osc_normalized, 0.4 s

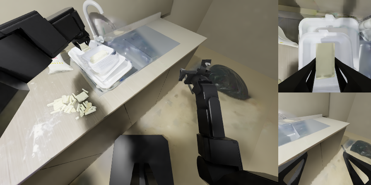R 587 -268 82, 96 -1 -26, -1 -100 0, 99. L 756 382 115, 23 21 -95, 75 -67 4, 47. Base. Camera 218 25 461, 50 0 -87, 0 -100 0

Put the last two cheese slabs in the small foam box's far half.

[0.000, 0.000, 0.000, 0.000, 0.000, 0.000, -0.98, -0.003, 0.002, -0.078, -0.002, 0.006, 0.008, -0.40, 0.000, 0.000, 0.000]
